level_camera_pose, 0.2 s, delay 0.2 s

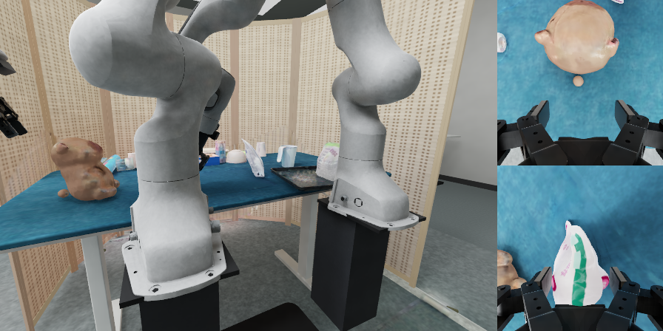R -222 173 694, -48 87 9, 86 49 -17, 62. L -600 48 583, 36 90 22, 52 0 -85, 70. Camera 251, 0 22 98, 100 -1 0
R445543424452587509586549483062 L350512396536590522552500415070

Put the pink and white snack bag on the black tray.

R448539425453588509586548483051
